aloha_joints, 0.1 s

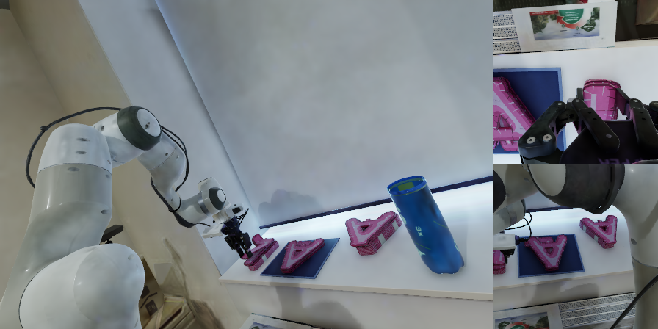R joints 29 29 8 -115 -8 144 38, 488 365 73, 1 -1 -100, -6 100 -1, 49. Camera 39 -464 421, 63 78 -2, 69 -57 -45
[0.507, 0.499, 0.141, -2.005, -0.144, 2.509, 0.664, 0.56]

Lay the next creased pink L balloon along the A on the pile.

[0.488, 0.448, 0.153, -1.953, -0.116, 2.405, 0.627, 0.09]
